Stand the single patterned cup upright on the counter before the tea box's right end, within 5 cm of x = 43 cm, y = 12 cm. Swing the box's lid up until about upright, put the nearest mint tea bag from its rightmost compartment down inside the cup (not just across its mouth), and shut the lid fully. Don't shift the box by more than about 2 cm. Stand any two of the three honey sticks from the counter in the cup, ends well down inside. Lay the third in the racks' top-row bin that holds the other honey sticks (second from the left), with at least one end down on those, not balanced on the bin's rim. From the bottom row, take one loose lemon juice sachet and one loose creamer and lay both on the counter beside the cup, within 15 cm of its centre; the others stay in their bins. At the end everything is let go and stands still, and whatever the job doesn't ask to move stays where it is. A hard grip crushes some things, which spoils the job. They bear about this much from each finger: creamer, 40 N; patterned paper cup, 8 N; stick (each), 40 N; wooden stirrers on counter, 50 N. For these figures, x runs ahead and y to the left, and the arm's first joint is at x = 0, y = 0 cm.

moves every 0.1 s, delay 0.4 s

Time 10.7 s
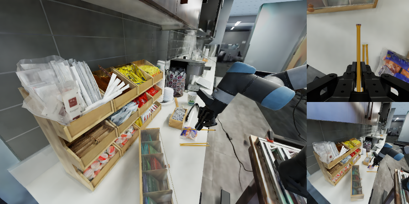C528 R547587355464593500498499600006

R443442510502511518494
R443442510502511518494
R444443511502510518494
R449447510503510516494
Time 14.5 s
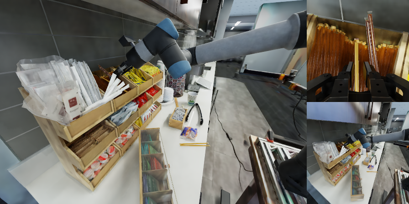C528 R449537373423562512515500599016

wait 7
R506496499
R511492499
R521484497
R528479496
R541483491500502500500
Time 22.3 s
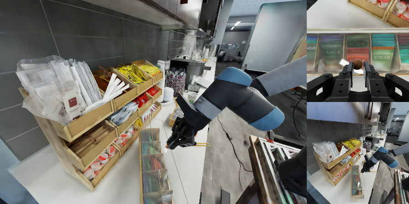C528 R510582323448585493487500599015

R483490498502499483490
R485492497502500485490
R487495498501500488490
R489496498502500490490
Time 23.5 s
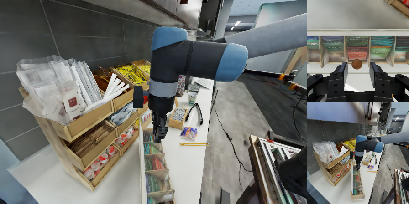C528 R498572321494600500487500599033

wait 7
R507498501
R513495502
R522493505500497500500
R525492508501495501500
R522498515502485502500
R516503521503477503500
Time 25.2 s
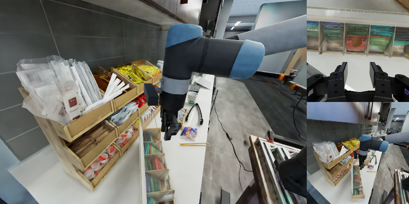C528 R506571324494600500476498597033

R508510528505462505489
R509510528505462505500
R508510529505462505500
R508511529506462505500
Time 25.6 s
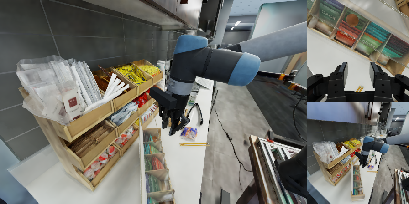C528 R509575334488599502436490576028

R507512529505462506500
R507514529505463507500
R501521526504470510500
R495527522504478513500
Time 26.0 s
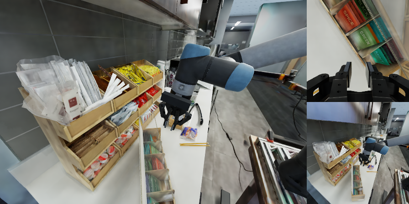C528 R512580344481598501409482537022

R487535515501489518500
R483538510499495521500
R483533505497500519500
R485524503498500515500
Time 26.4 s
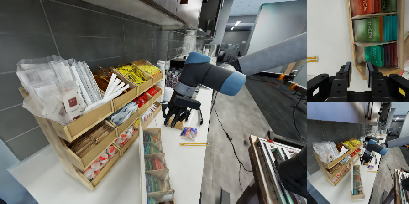C528 R513586353472596497404472495022

R487516501498500511500
R488514500499500511500
R488512499499501511500
R488512500499501512500
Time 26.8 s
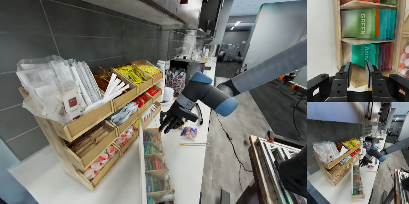C528 R506598356450587493414450489022

R489511500498500511500
R491510500498500509500
R495506500499500505500
R499503501
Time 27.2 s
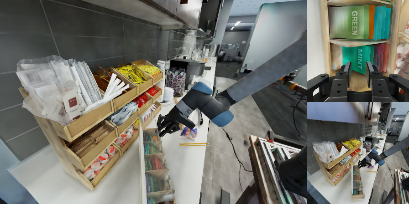C528 R501602356438578492422438489022

R501501501
hold
hold
hold
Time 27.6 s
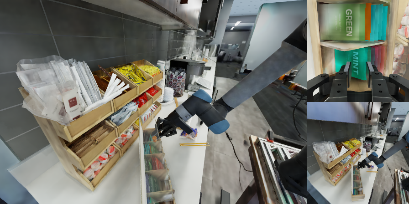C528 R498605355431572490429430490022

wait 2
R497500500500500497500
R493501500501500494500
R492502500501500494500
R494502499501500496500
R497503499
R498503499
R499503499
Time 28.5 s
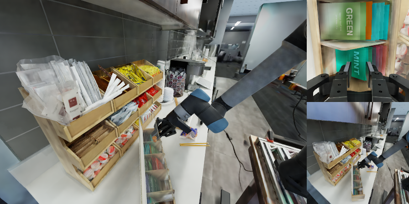C528 R497606356434575491426434490022

R499502499
R502503499
R505504500
R511504500
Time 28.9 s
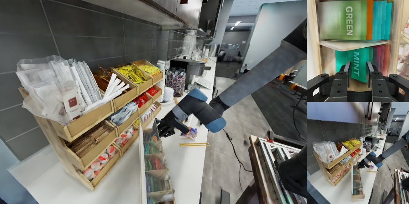C528 R496607356436576491424436490022

R514503501
R517502501
R518502502
R518501502
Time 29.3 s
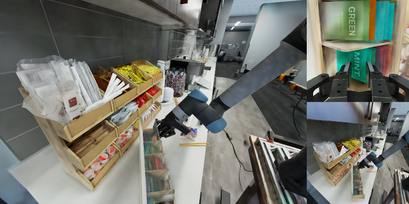C528 R497608356436576491424435490022

R516499502
R509495501500500497500
R503493500501500496500
R497493500501500491500
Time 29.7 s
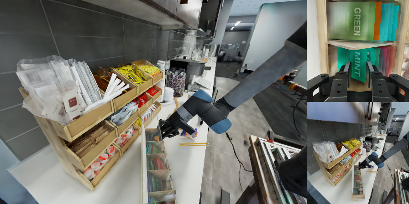C528 R503609356436576491425435490022

R495493499502500488500
R494493499502500488500
R495495499502500492500
R497497499501500496500
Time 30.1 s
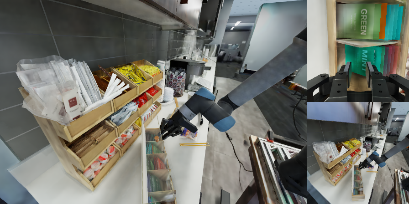C528 R506608357439579492422438490022

R498497499
R499497499
R498497499
R498497499
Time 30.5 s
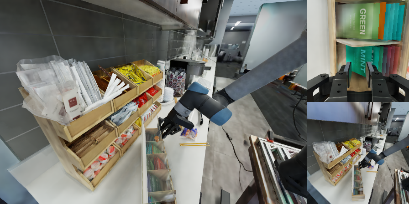C528 R504606357450586493415449489022

R499498499
hold
hold
hold
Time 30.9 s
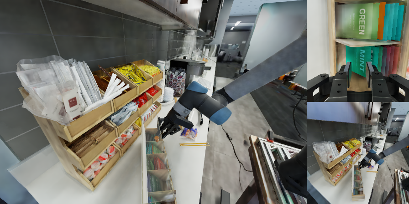C528 R504606356450587493414450489022

hold
R499500500499501503500
R498500500499502507500
R494502499499503511500
R492503499499503513500
R491505499499502509500
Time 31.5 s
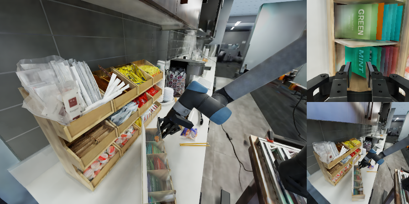C528 R504606356450586493414450489022

R493506500499501505500
R496508500
R498508500
R502508500
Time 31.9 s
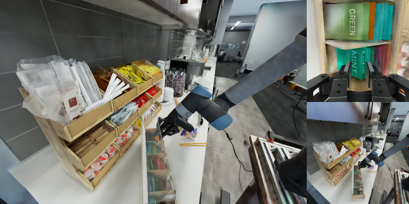C528 R501605356439579494421439492022

R505508500
R508506501
R509504501
R507503501
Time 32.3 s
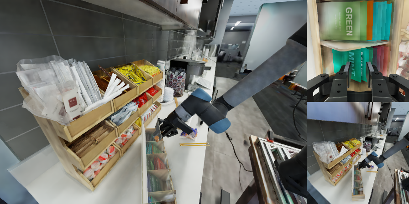C528 R500607356437577494423436492022

R503502501
R501501501
R501501501
R501502501
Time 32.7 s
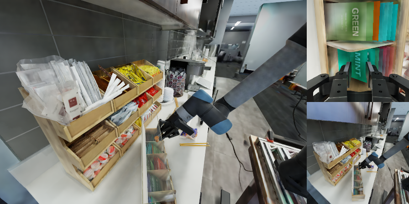C528 R502608356437577494423437492022

R501502501
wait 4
R500499500499500502500
R499497500499500505500
R497497500499500511500
R494499500499500514500
R494501499499500512500
R494502499499500508500
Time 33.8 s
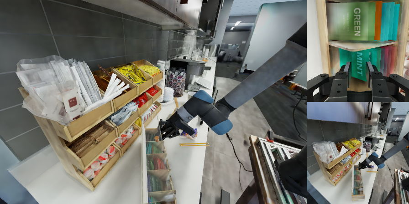C528 R502608356436576494424435493022

R497503499499500504500
R498504500
R497503500
R495501500
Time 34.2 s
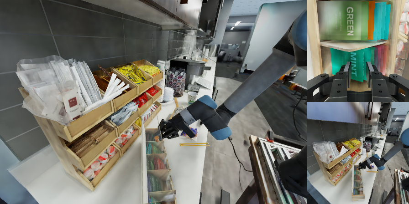C528 R500608356425566493434425493022

R493500499
R492500499
R492501499
R493500499
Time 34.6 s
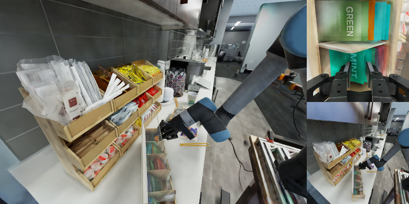C528 R499609356423564492436423494022

R496500498
R497501498
R499501498
hold
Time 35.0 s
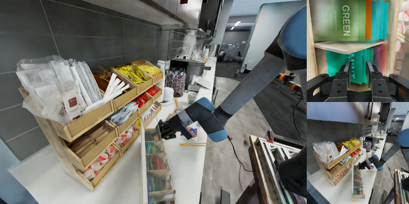C528 R497609356423564493437423494022

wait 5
R500500500
R501501501500499500500
R502502501
R504503501500498499500
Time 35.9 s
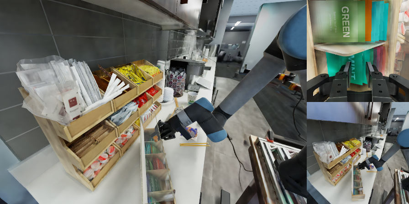C528 R496609355423564492436423494022

R506502501500498496500
R508502502501499494500
R507499502501500492500
R506499502501500492500
R504498501501500495500
R502499501
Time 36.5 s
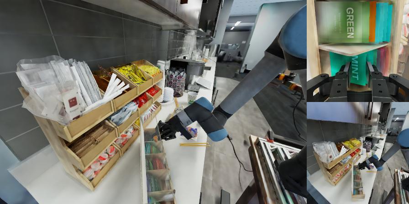C528 R498610355425566491434425492022

hold
hold
hold
R503499501500500498500
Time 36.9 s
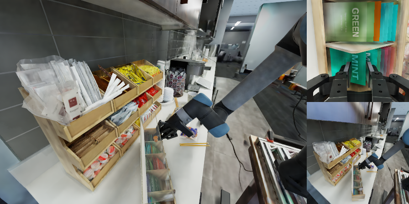C528 R499610356431572491428431492022

R507499501500500496500
R510498501501500495500
R511498502501500496500
R512498503
R512498502500500498500
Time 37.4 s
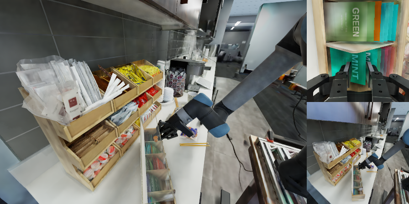C528 R500610356432573492428431492022

R512498502
R510497502
R507495502500501498500
R503493502501501496500
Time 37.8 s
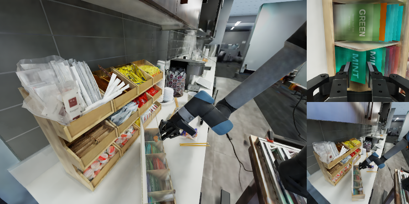C528 R504609356435576492425435491022

R499492501501500491500
R496492501502500488500
R495494500501500489500
R496496500501500492500
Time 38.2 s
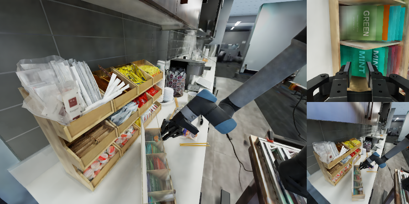C528 R507608356437577492423437491022

R497498500500500496500
R498497501
R499498501
hold
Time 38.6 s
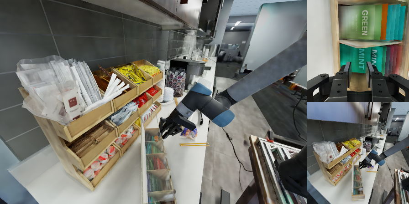C528 R506606356448585494415447490022

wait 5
R504506500501500496506
R509512500501500493506
R515521501502501488520
R518527501501501485514
R514527500501501485513
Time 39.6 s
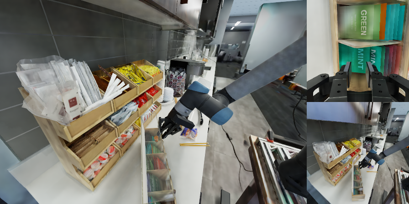C528 R505606357450587494414450490022

R509524499501500487500
R504519499501500489500
R503518499501499490500
R499510499500500495500
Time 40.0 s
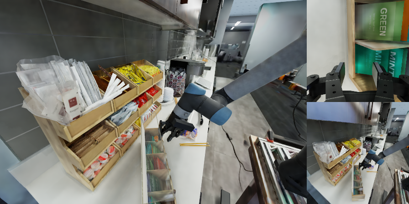C528 R510613357463593496407463490042

R496505498
R493501498500500502500
R492501498500500502500
R492500499499500503500
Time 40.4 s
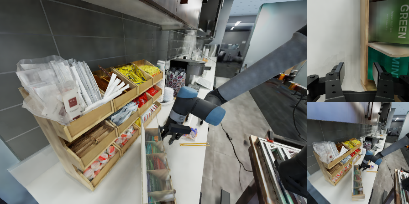C528 R512619357476597497404476490042

R492500498499500503500
R493500498499499503500
R493500499
R496501499
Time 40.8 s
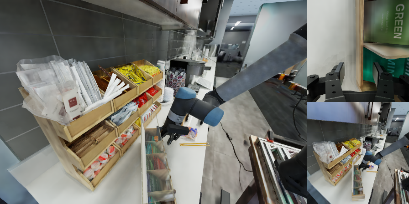C528 R509619357474597498404474490042

R498502499
R501503499
R501503499
R501503499
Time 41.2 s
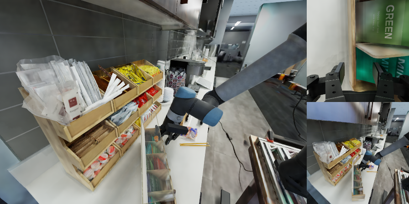C528 R507618357471596497405471490042

R501502499
R501502499
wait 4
R499501500500500503510
R499501500500500505510
R499501500500500504510
hold
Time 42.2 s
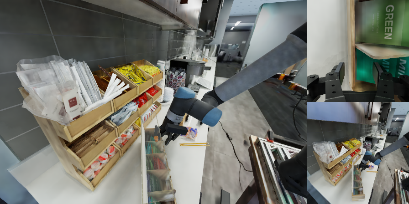C528 R507618356471596496405471490042

hold
hold
hold
R499498501
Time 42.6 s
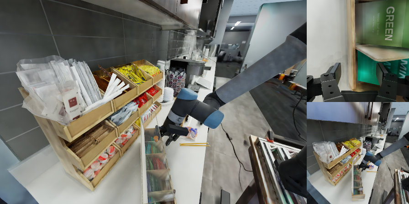C528 R506619356468595496406467490052

R498496501500500501500
R497495501
R497494501500500502500
R498495501
R498496501
R499497501
R499497501
R499497501
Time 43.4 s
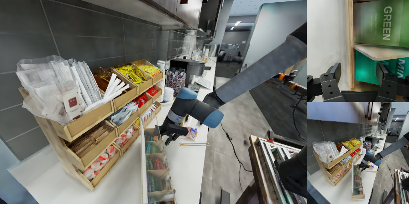C528 R506618356467594496406467490052

R499498501
hold
hold
hold
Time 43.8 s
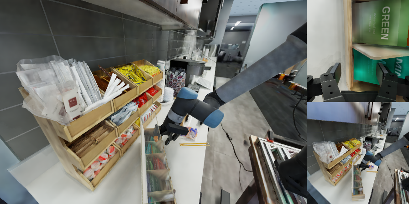C528 R506617356466594496407466490052

R504500500500500497500
R508501499501500494500
R514502499501500490500
R517503498502500487500
R514506498501500487500
R510508498501500488500
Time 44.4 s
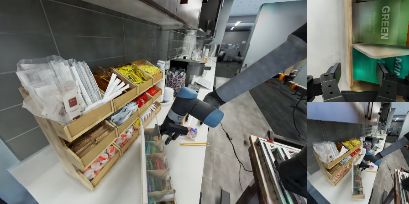C528 R506617356468595496406468490052

R505509499501500490500
R504509499501500491500
R499507498501499496500
R497505497
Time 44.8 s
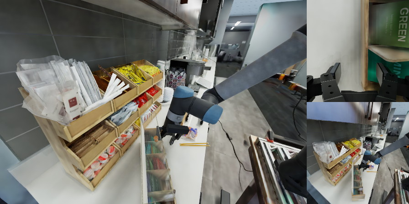C528 R511619356482598498402482490052

R494503497500499502500
R493503497499500503500
R492502497499500504500
R492502497499500504500
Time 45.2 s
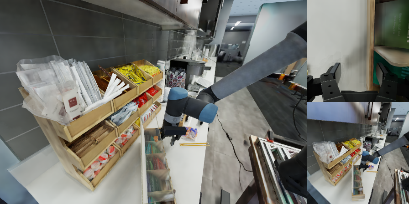C528 R512621356490600499401490490052

R494503498499500503500
R495504498499500503500
R498504498
R500504498
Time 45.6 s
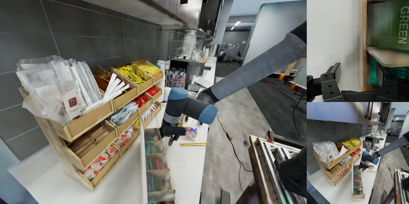C528 R509620356486599499402486489052

R501504499
R501504499
R501503499
R501502499
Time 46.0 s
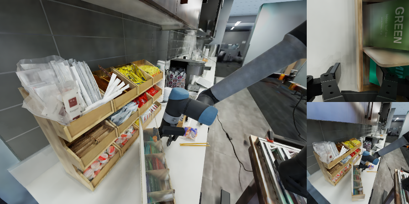C528 R507620356482598498402482489052

hold
hold
hold
hold
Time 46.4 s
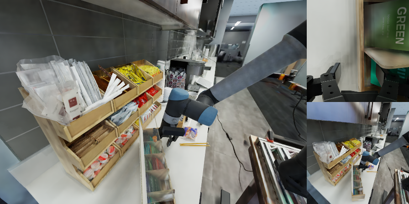C528 R508621355482598498402482490052

R499499500500499500500
R498498500500498501500
R496497500500498502500
R495497500
R495497500500500502500
R496497501
R497498500
R498498501
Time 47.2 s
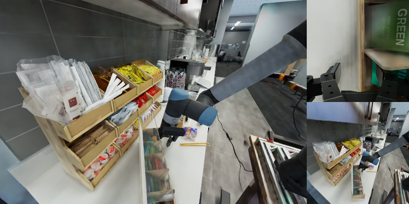C528 R507621355481598497403481488052

hold
hold
hold
hold
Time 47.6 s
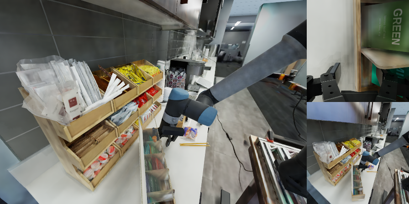C528 R506620355480598497403480488052

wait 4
R501499500500499502500
R503498500
R504497500499499503500
R504497501499500503500
R502498501
hold
hold
hold
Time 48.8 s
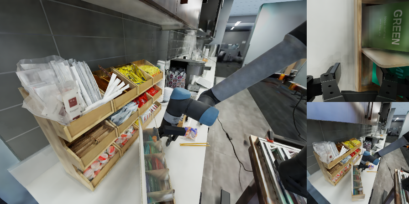C528 R507620355477597497404477487052

hold
R500501500501500499500
R499503500501500498500
R498504500
R498505500500500497500
R498504499
R498502499
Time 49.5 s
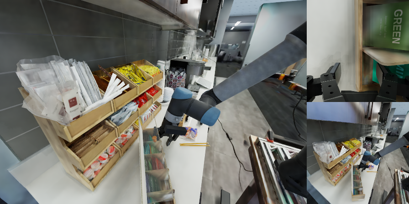C528 R507619355476597497404476487052

R498501498
R497501498
R497501498
R497501498
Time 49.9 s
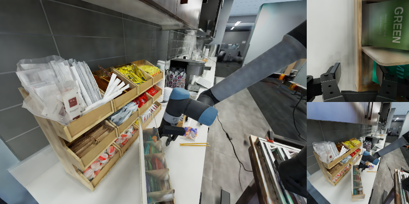C528 R506620356479598497403479487052

R499501498
R499502498
R500502499
R500502499
